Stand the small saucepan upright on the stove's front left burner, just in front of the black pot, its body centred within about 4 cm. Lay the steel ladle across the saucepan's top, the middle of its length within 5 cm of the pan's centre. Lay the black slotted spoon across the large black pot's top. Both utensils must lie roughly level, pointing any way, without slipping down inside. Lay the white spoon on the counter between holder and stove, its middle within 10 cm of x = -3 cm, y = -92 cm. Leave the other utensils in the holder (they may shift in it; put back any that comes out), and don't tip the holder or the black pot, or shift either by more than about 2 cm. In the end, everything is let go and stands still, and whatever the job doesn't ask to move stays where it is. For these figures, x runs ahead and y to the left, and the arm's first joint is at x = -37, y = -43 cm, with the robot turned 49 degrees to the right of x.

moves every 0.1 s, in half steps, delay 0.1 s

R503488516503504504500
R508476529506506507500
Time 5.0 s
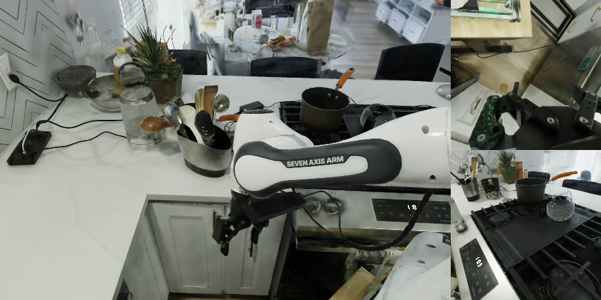C540 R507665347491594466418474449085e606562303

R516444568511516516500
R525414603517524525500
R535388632523530532500
R542372645526532536500
R546370654528532535500
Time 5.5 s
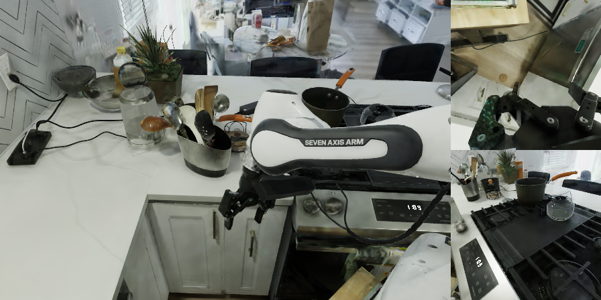C540 R510654362477594474416467458085e611563300

R547374658530534535500
R546384664530534535500
R544394666528534535500
R544406666527532533490
R540414665525530534490
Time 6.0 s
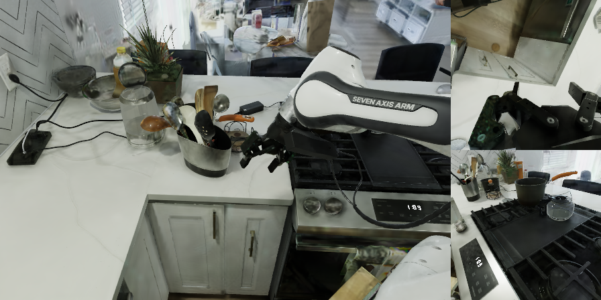C540 R518633391452588498416454471085e617566293

R539420668523530534484
R536426674523530534493
R538432684523532534487
R539434690523532534493
R537438688523532532488
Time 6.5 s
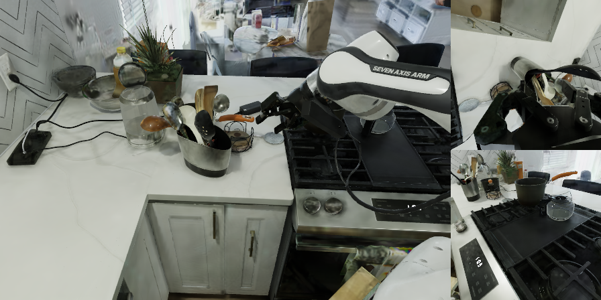C540 R527619421437574523423440481064e616565297

R534440685523530530493
R523450651519522525492
R512460618516516517500
R502472577510508510500
R495478546507504507500
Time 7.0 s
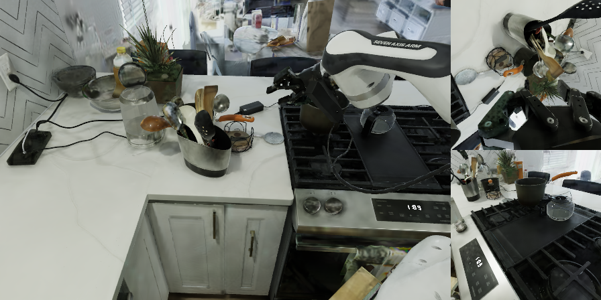C540 R535611448431560541431429486052e613563307

R492482528505502505500
R494486520505500503500
R495486517
R495488517
R497490515
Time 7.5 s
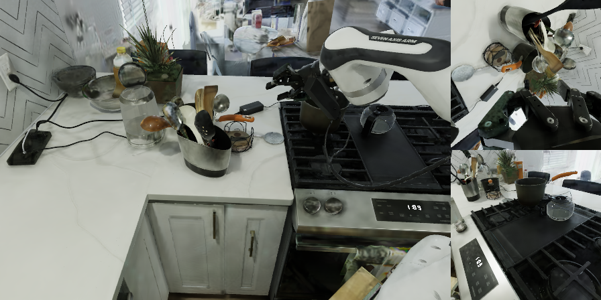C540 R534610451431558543432428486052e611562310

R496494511
R497498507
hold
hold
hold
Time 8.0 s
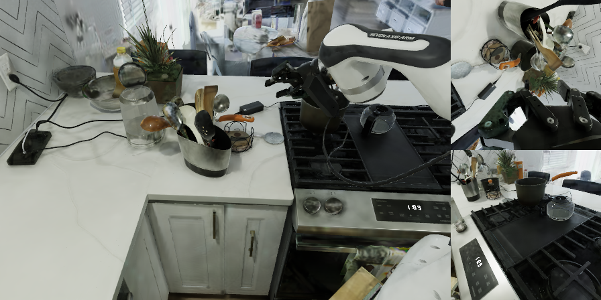C540 R534609453430557543432428485052e611562312

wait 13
R501514506497500507500
R503528516495500513500
R505568542490500531500
R505604564484500542500
R503638585480498553493
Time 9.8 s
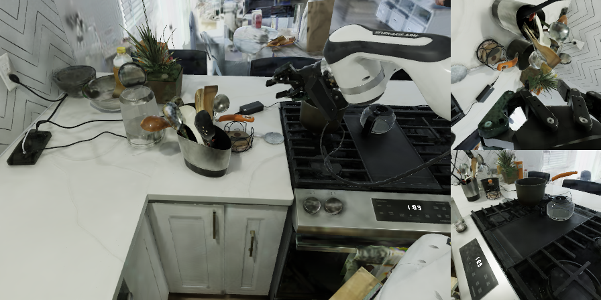C540 R534612455425550543441420488052e610562315

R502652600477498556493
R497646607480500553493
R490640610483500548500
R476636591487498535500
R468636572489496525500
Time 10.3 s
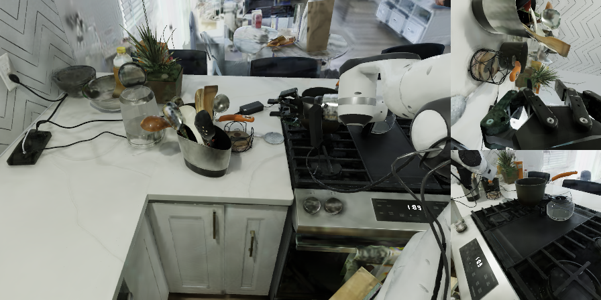C540 R536636468410521539477403500044e594564337

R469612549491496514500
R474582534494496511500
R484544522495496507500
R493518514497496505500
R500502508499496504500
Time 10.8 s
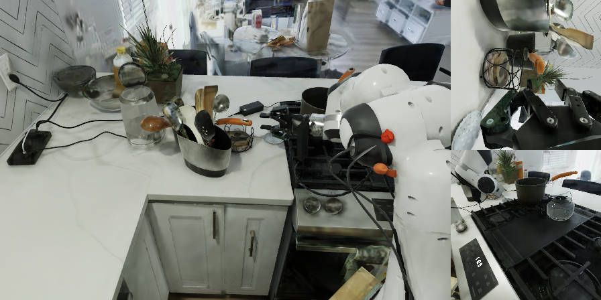C540 R531653475409515538485401504043e577572353

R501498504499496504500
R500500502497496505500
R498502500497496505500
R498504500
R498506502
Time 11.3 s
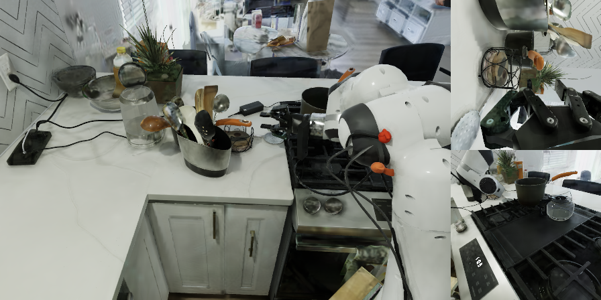C540 R531653475408514537487401504043e577573355

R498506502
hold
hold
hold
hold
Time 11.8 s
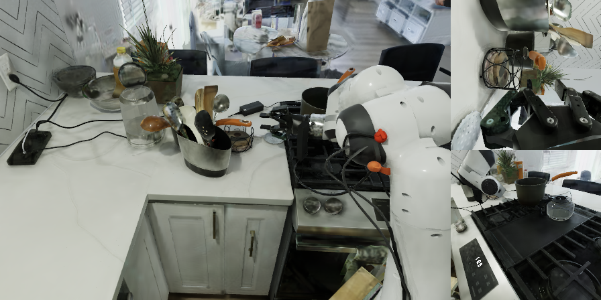C540 R531654476408514536487401504043e576574356

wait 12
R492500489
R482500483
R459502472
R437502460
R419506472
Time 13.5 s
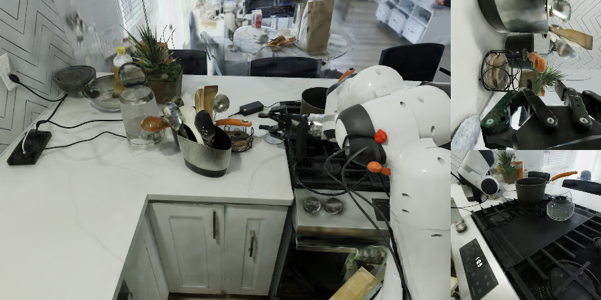C540 R529654475407514535487401505043e576574356

R410508490
R411510512502506500494
R415512526504508499494
R431512533504508497494
R446516534504506497500
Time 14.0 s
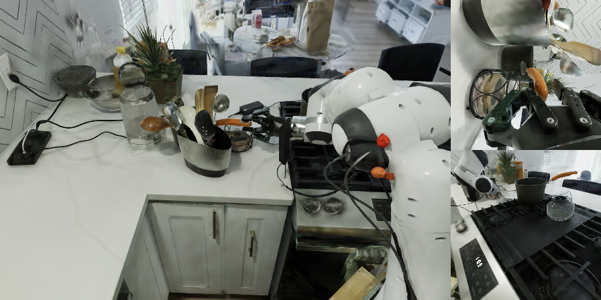C540 R513654472407513534488401506037e573574354

R467518529504506497500
R483516526504506497500
R490514522502508498500
R494510520502506498500
R493508518502506498500
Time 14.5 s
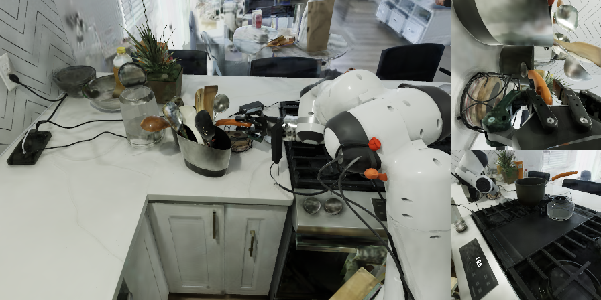C540 R508655474407513534488401505036e570576355

R493508516502506498500
R493510514502506498464
R493508507502504498464
R495506503502502498467
R498502500502500500476
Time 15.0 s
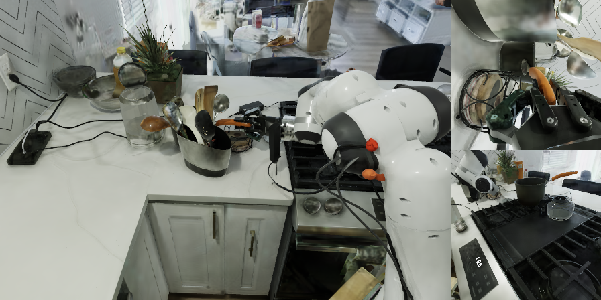C540 R508656476408514536487401506023e569576355

R502502500502500500479
R502502500502500500479
R502502500502500500479
hold
hold
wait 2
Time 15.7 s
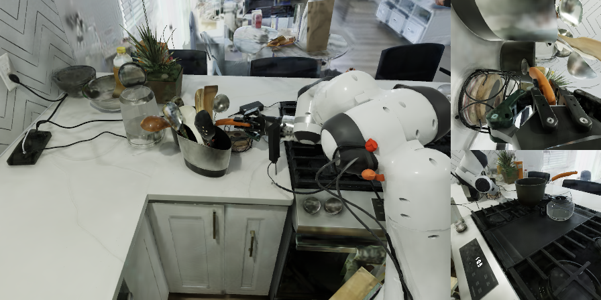C540 R507656476408514537487401505022e569576356

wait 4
R502496508
R504490518500498500490
R506476542500494500490
R510460567500492500490
R512446587498490500490
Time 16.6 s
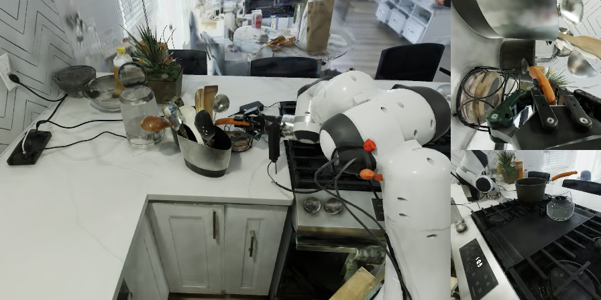C540 R508656479408514537486401504022e569577357

R512434598496486503490
R509418594495486503490
R506406589495484505490
R502370567495486505490
R499338547493488507490
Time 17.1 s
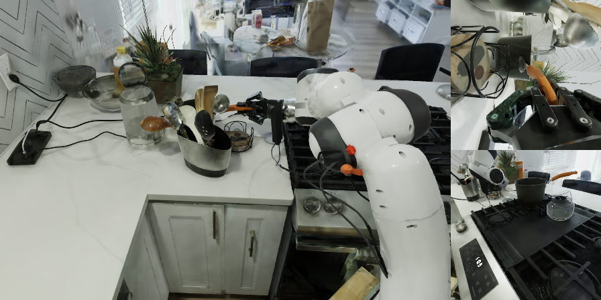C540 R511649495407516534483401502023e567583365

R500308529494488509490
R501290516494490509490
R519296502494492509490
R537306492494494511490
R583344477496498511490
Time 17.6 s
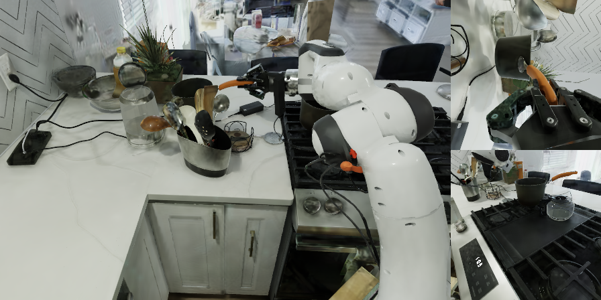C540 R511625502406517531483402502022e570583366

R619380463497500513490
R657416447495500515490
R678440433495502517490
R686452419496502519490
R684456409500502520490
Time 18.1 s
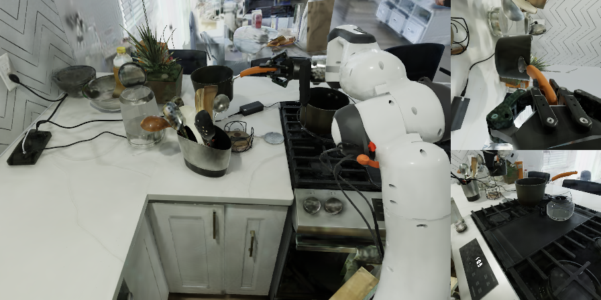C540 R534615501408516534484401502022e579577362

R670456396502502520490
R661456387502502520490
R647458372502502518490
R637458360502500518490
R623460342504500518490
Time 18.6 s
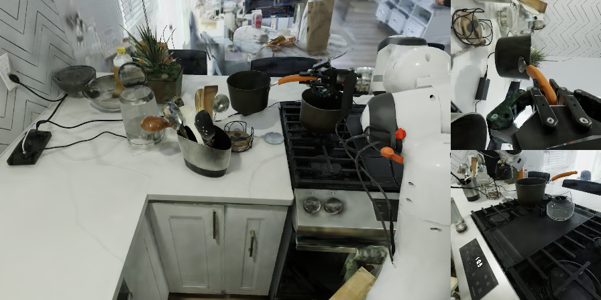C540 R568618490409514540486401503022e590571355

R614462328504500520490
R603464314504502520490
R595466305504502520490
R590466304504502520490
R587468307504502520490
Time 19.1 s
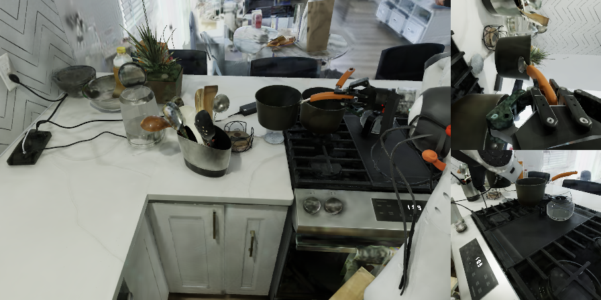C540 R593623466411514544486401504022e602565340

R591474326506502519490
R595480344506502517490
R601490373506498517490
R607498394506496517490
R615512421505494515490
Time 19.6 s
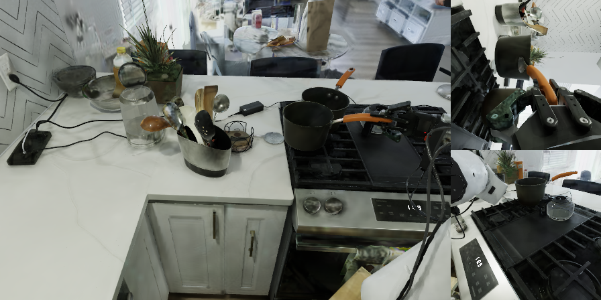C540 R615628441413511548489401504022e611563326

R623528444502494510490
R608544470499492506490
R592554489497492505490
R557546500497490505490
R529532502498490509490
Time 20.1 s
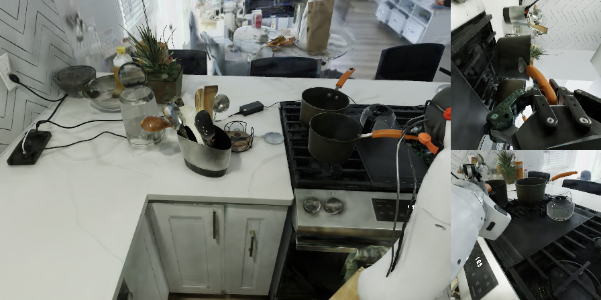C540 R636637431414509550491400502022e610568346

R510500500500490510490
R501470496502492512490
R498452490505494513490
R500450488502496512490
R500452488503496514490
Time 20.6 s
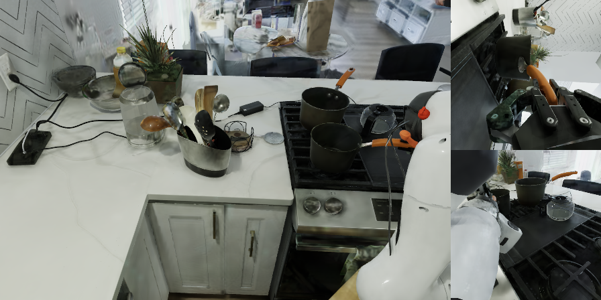C540 R639645433413511547489401504022e611574359

R497452486503496514490
R498456488502496512490
R496464493500498510490
R495476497499498506490
R494484499
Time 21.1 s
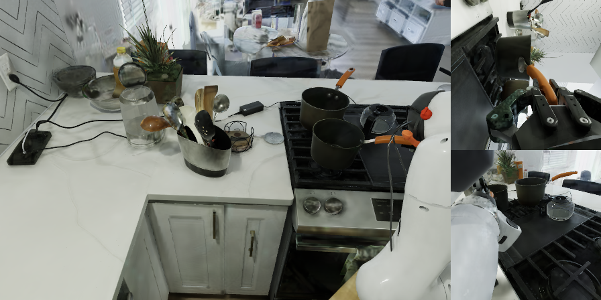C540 R639641431411507546493400502022e612574358

R494490501
R496496501
hold
hold
R500504500
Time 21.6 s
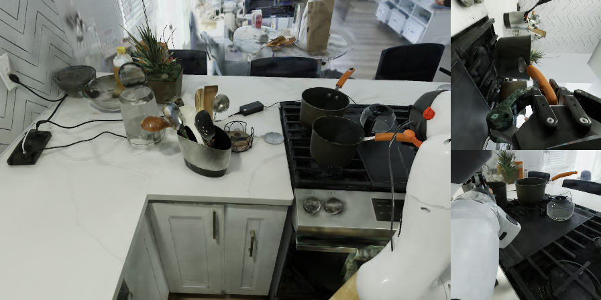C540 R638639431411506545495400502022e612573357

R500504500
R500512500500504500490
R498520500500506498490
R495538503501510496490
R491554506503512493490
R489558506505512493490
R487556507507510493490
R489542506507506494490
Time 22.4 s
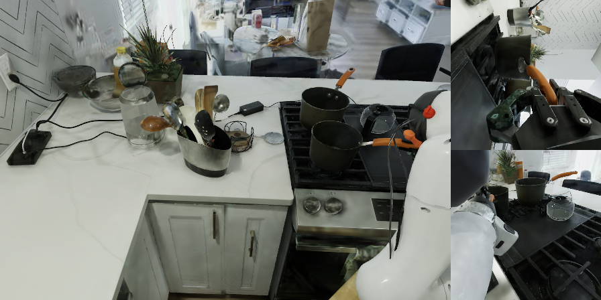C540 R638645431413507549494400504022e612573357

R493534506507504494490
R497524505505504495490
R501520504505504495490
R503518504505504495490
R501516504505502495490
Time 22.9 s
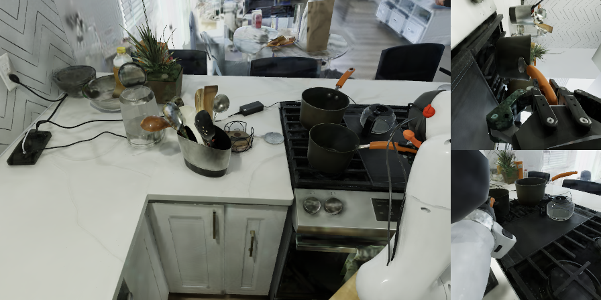C540 R637648431414507550494400503022e611574358

R501516504503502495521
R501516504503502495521
R501516504503502495521
R500518502501500496514
R498520498499500496505
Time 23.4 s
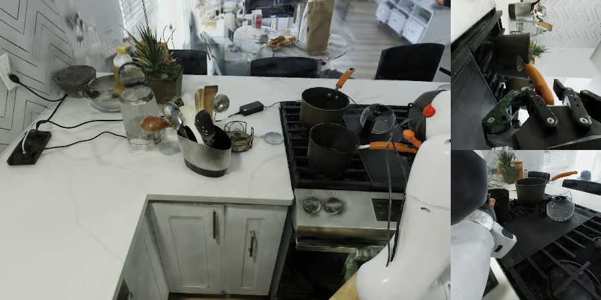C540 R637647432415506552493400500041e611574358

R498520498
R500518500
R502516500
R504514501
R504508501
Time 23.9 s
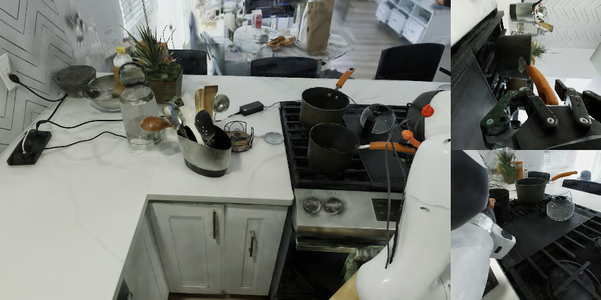C540 R636649432414506551493400500044e611574358

R504504501
R504500501
hold
hold
hold
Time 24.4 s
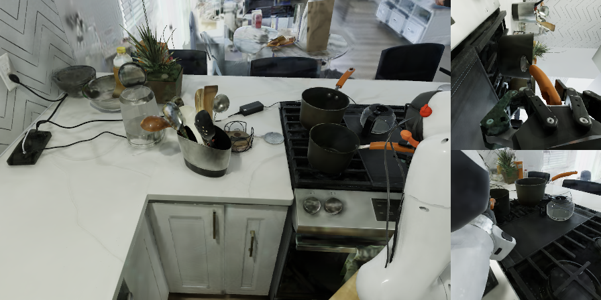C540 R637650432415507552492400501044e611574359

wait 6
R498500488
R496500480
R493500455
R488500433
R481480418
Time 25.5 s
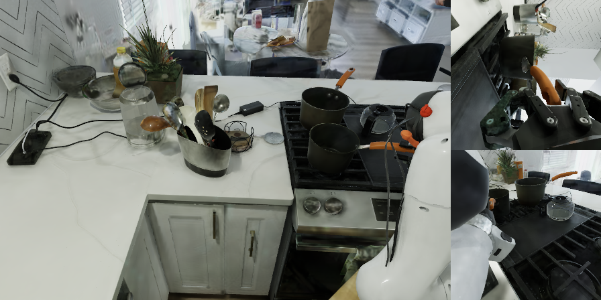C540 R637651430414509551491400502044e611573357

R476458415
R471408430
R466372446505502503500
R466380466505502505500
R444372477501498506500
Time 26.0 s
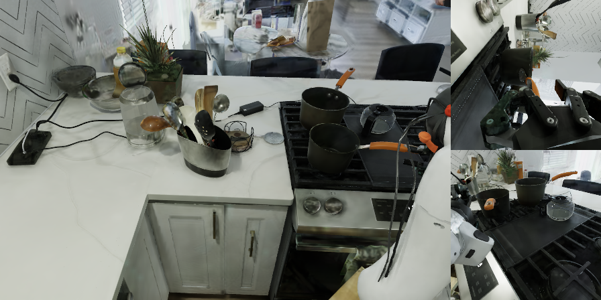C540 R637644419415514550486401504044e611567341

R420374480496496503500
R374394495482490493500
R338410507474486485500
R311438514464484475505
R300464519457482468505
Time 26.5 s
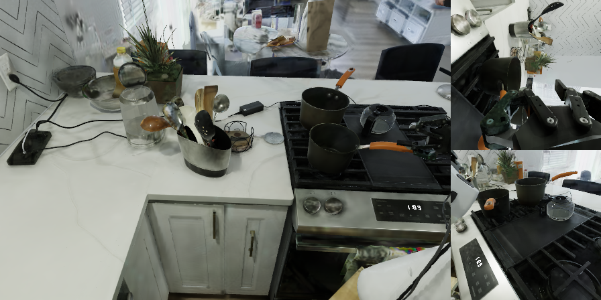C540 R621626420413524544480403513044e614563304

R298486521452482465506
R303496524450482463500
R308502529447482462500
R313502534447482460500
R317498542445480460500
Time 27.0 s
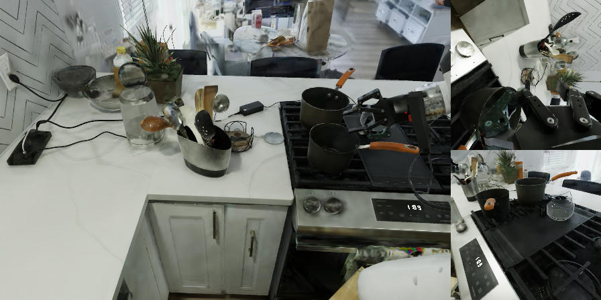C540 R582621426417552521457417535050e608563298

R321500551444480458500
R322502557443480459506
R320504557440478457506
R322506557440476457507
R322504559440476457500
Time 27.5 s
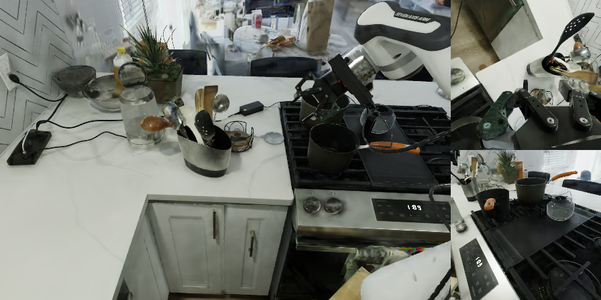C540 R546617432431572493435443550056e600561318

R332512555445478460500
R341518553452480463500
R353536538461484467500
R360548527468488472500
R375560509478492480500
